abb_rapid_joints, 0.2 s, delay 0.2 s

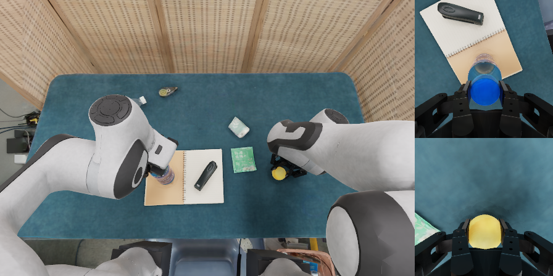R joints 26 13 -27 -149 27 143 -43, 367 -249 29, -24 18 -96, -47 -88 -5, 38. L joints -4 -34 -8 -163 -6 130 58, 323 187 212, 0 0 -100, -94 34 0, 38. Camera 150 15 867, 37 2 -93, 7 -100 0
T_ROB_R: MoveAbsJ [25.8,13.2,-27.0,-148.8,27.4,143.1,-43.1], vmax, fine, tool0;
T_ROB_R: g_MoveTo 38.4;
T_ROB_L: MoveAbsJ [-3.9,-33.9,-7.8,-163.5,-5.8,129.7,58.3], vmax, fine, tool0;
T_ROB_L: g_MoveTo 38.0;

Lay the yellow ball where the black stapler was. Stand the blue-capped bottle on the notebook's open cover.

T_ROB_R: g_MoveTo 0.3;
T_ROB_L: MoveAbsJ [-3.9,-34.7,-7.9,-163.8,-5.7,129.4,58.3], vmax, fine, tool0;
T_ROB_L: g_MoveTo 0.0;
